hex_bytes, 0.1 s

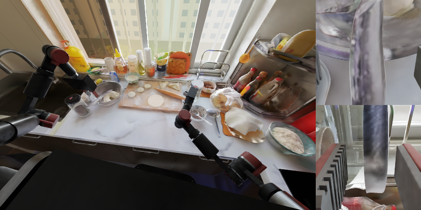R 241 480 540, 46 0 89, 1 -100 0, 25. L -427 486 499, 9 99 12, 97 -6 -24, 51. Base. Head 12 50. Camera 625, -1 76 64, 100 1 0

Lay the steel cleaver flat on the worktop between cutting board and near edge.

8077F37888017EA7FAA85800800800800800800447800800800800800
